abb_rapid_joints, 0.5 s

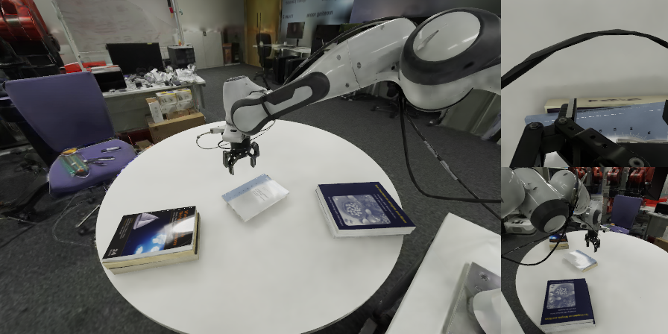R joints -17 64 38 -67 -38 118 -147, 744 95 76, -2 1 -100, -17 -99 0, 87. Camera 228 464 562, 63 -50 -60, -64 -77 -3
MoveAbsJ [-17.0,63.7,38.5,-67.5,-38.0,118.1,-147.2], vmax, fine, tool0;
g_MoveTo 87.3;

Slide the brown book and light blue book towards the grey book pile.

MoveAbsJ [-15.3,73.0,37.1,-60.4,-41.2,120.2,-151.5], vmax, fine, tool0;
g_MoveTo 87.6;
